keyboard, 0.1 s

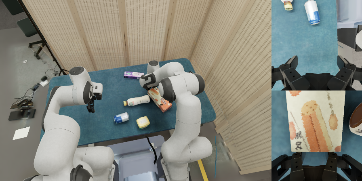R 116 1150 779, 1 100 0, -84 1 -54, 43. L -280 872 469, 1 100 -2, 6 -2 -100, 85. Camera 1176, -1 83 55, 100 2 0

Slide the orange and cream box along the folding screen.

R> d9 s11 e1
